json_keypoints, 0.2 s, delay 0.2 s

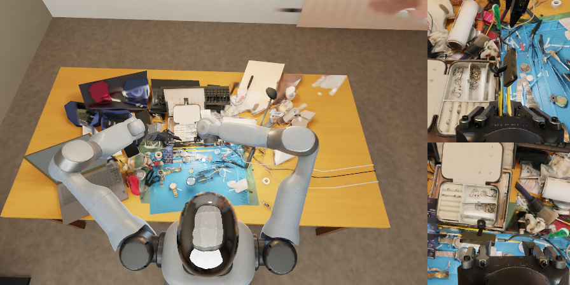R 541 32 197, 34 6 -94, 19 -98 1, 50. L 551 172 126, 18 -61 -77, -98 -8 -17, 21. Camera -50 -6 1313, 45 0 -89, 3 -100 1
{"right": {"points": [500.3, 24.7, 309.4, 534.4, 66.3, 196.5, 547.8, -2.6, 197.0]}, "left": {"points": [528.9, 244.7, 218.2, 530.9, 169.9, 122.1, 571.3, 173.3, 129.0]}}

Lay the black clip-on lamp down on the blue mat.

{"right": {"points": [525.7, 83.5, 281.8, 557.5, 121.0, 167.6, 567.0, 56.8, 167.6]}, "left": {"points": [528.9, 244.7, 217.8, 531.1, 170.0, 121.8, 571.2, 173.4, 128.7]}}
